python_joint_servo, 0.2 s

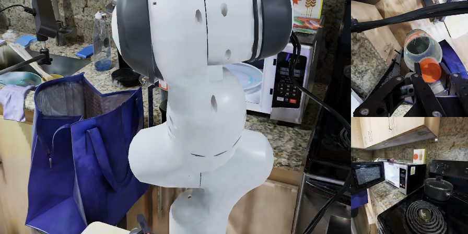R joints 21 -42 7 -130 5 91 -32, 283 177 404, 2 0 -100, -87 49 -1, 30. Camera -672 -235 764, 81 34 -48, 40 -92 1
arm.servo_j([0.369, -0.734, 0.125, -2.275, 0.082, 1.583, -0.566])
arm.gripper.move(0.030)

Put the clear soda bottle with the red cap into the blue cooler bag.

arm.servo_j([0.428, -0.648, 0.230, -2.188, 0.135, 1.574, -0.539])
arm.gripper.move(0.000)
